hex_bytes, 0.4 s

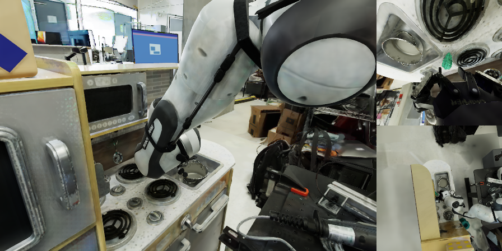R -106 415 680, -16 83 54, -96 0 -28, 56. Camera 484, 2 36 93, 100 -5 0

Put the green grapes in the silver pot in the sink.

8057F696E8008008005C7
